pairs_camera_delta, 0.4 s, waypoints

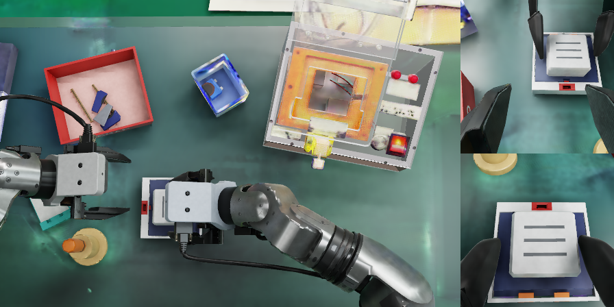R -81 78 819, -77 10 63, 0 -99 16, 64. L -146 42 780, 76 10 64, 0 99 -15, 61. Camera 859, 1 -15 -99

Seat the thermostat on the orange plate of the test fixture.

R: position x=+1 y=-1 z=+0 rotation rx=+0.4 ry=+0.1 rz=+0.2 grip=-57 | L: position x=+0 y=+0 z=+0 grip=+1
